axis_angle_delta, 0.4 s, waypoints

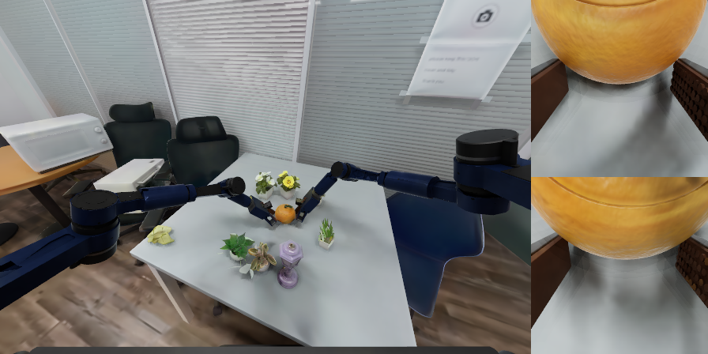R 633 -144 20, 12 41 -90, 96 -27 0, 63. L 630 -55 20, 24 -65 -72, -94 -34 -1, 65. Base. Camera 14 -1 668, 83 0 -55, 0 -100 0

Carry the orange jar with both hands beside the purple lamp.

right position: -1.8 -0.8 7.9; rotation: -0.50 0.83 0.24 0.3; gripper: 5.9
left position: -1.8 -0.8 7.8; rotation: 0.45 0.80 0.39 0.6; gripper: 6.1
base: 0.0 0.0 0.1
